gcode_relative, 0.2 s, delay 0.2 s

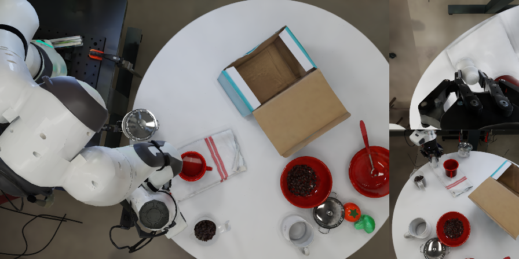R 405 -296 62, 0 -1 -100, 0 100 -1, 37. Camera 467 -125 1403, -1 4 -100, 98 18 0

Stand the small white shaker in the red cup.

G91 G1 X0.3 Y0.9 Z30.6 A0.0 B0.0 C0.0 S0.0
